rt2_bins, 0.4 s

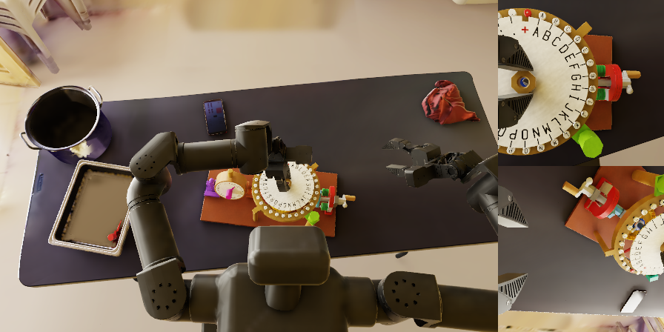R 445 -368 253, 42 43 -80, 79 27 55, 60. L 386 -45 182, -3 -26 -97, -99 12 0, 30. Camera -47 52 1351, 39 2 -92, 1 -100 -2

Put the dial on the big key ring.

0 128 128 128 128 128 128 112 129 129 126 129 130 126 255
